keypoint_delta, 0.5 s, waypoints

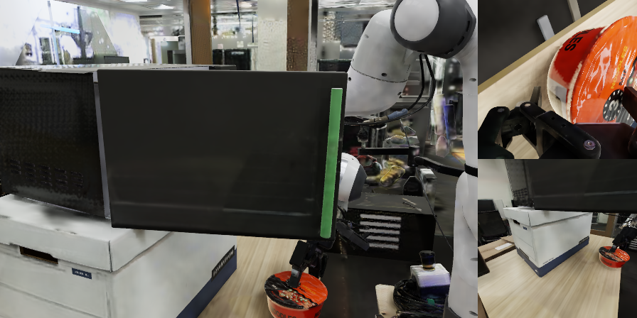R 144 539 792, -38 82 -44, -52 -58 -63, 88. Camera 589, 0 26 96, 100 0 0

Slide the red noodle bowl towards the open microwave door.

R517505498504499499507508502
